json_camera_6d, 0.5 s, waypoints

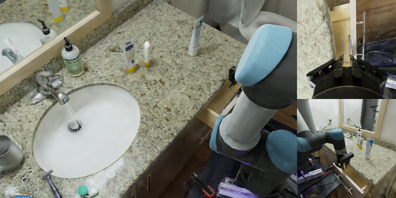R 350 -42 1156, -15 44 89, 69 69 -22, 20. Camera 921, 0 -57 -82
{"arm": {"position": [0.350, -0.042, 1.156], "rotation": [0.706, -0.579, 0.408, 0.692, 0.688, -0.220], "gripper": 0.020}}

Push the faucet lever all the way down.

{"arm": {"position": [0.342, -0.053, 1.070], "rotation": [0.706, -0.585, 0.400, 0.693, 0.688, -0.216], "gripper": 0.000}}
